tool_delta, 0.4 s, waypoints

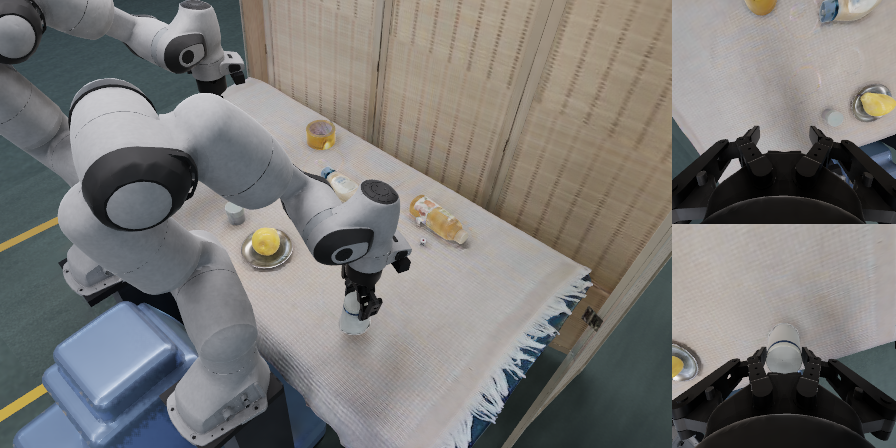R 44 932 615, -9 99 -5, 43 0 -90, 55. L -322 840 1147, 0 100 0, 40 0 -92, 78. Camera 1057, 0 74 67, 100 0 0

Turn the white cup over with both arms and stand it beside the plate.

R504472482514501515501 L510522490485515486507
